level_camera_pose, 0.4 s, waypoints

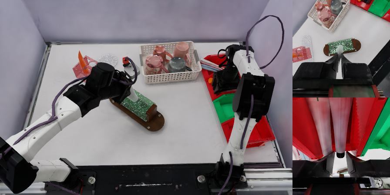R 338 888 588, 5 100 -1, 5 -1 -100, 38. L -72 725 464, 58 58 57, 66 7 -75, 10. Camera 946, 0 86 52, 100 0 0
R585722397505600499505499400038 L482681366558558557566507425010

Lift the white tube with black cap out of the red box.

R584722397505600499506499400037 L484686367556565551565505424000
